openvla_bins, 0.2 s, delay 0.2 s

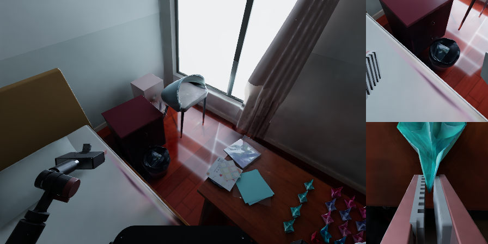R 438 535 654, 4 65 76, 76 48 -45, 6. L -392 137 788, 1 -9 100, 100 -2 -1, 70. Base. Camera 881, 0 -69 -72

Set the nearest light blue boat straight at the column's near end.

126 123 125 129 127 127 7 128 128 128 128 128 128 255 128 128 128
